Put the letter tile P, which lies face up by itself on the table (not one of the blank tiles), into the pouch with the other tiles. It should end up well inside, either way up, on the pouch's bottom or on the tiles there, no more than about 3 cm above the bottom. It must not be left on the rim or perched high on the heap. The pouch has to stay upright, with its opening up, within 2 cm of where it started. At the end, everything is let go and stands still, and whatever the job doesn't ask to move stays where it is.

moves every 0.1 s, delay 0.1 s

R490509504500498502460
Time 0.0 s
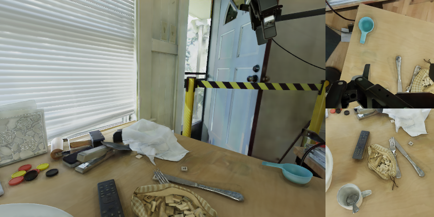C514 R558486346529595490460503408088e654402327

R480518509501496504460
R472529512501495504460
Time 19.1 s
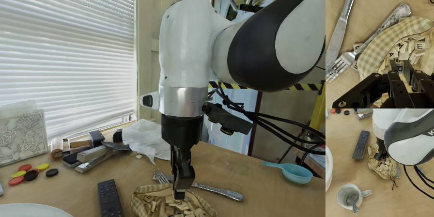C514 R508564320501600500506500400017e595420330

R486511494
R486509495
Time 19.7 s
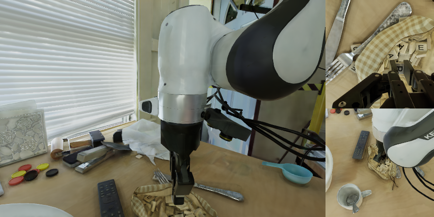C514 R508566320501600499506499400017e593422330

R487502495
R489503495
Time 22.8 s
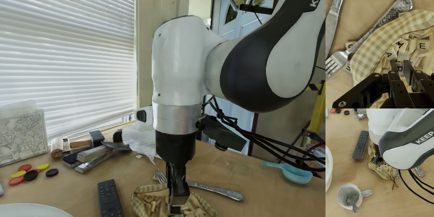C514 R506571318502600500508500400017e590425330

R491510500500501502511
R490509500500500502511
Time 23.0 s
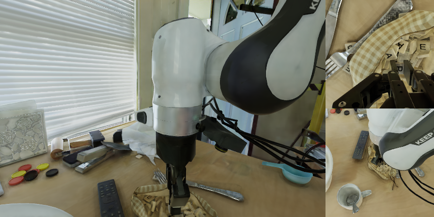C514 R507571318503600500507499400020e589425330

R490508500500500502505
R490508500
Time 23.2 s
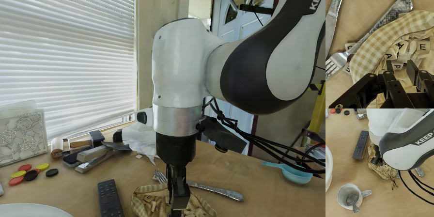C514 R507571318503600500507500400028e589425330

R490508500
R492508501
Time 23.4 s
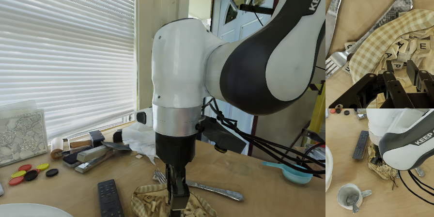C514 R506572318502600500507499400028e589426330

R494506501
R496504500
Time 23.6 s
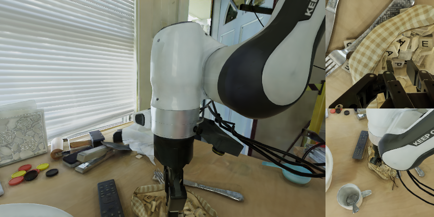C514 R505573318501600499507499400028e588427330

R498501499
hold
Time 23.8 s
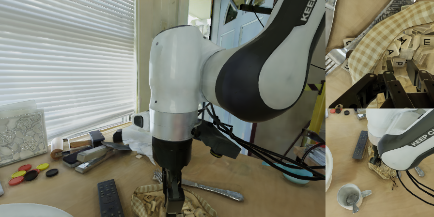C514 R504574318501600499507499400028e587427330

R501489500
R501480500
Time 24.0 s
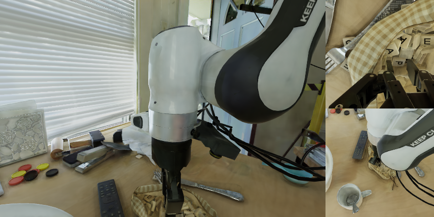C514 R504574318501600500507499400028e587428330

R502462501
R505445501
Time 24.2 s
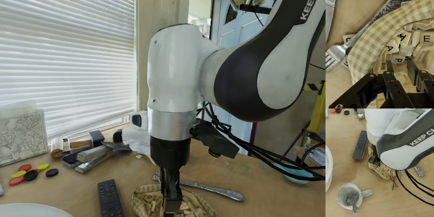C514 R503572318500600500507500400028e588427330

R508430500
R510422499
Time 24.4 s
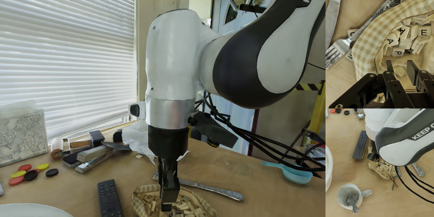C514 R501564319499600501507501400028e592423330

R513430497499500498540
R515441496498500498540
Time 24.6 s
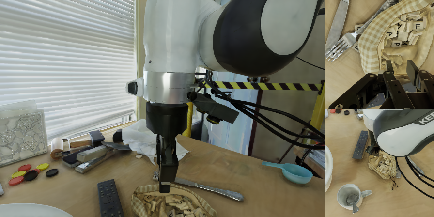C514 R500555319499600502507502400029e596420329

R516463496498500497540
R516481496497499497540
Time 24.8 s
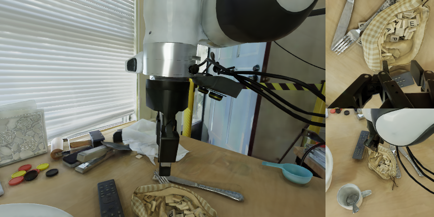C514 R500546319498600502506502400044e600416329

R515493496497499497539
R515498496497499497530
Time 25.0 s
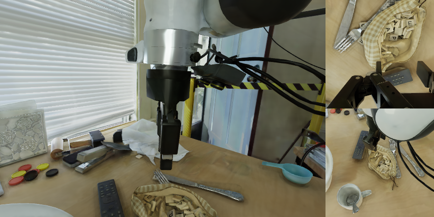C514 R500544319498600502506502400062e602415329

R515498497497499497521
R514498497497499497512
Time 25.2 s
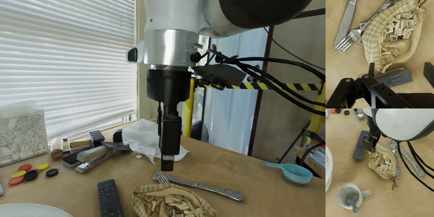C514 R501544319499600502506502400084e602415329

R512497498498498498500
R508496499
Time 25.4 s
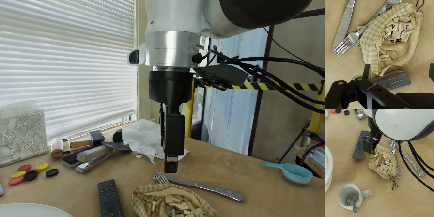C514 R502544318500600501506501400087e602415329

R505496500
R503497500
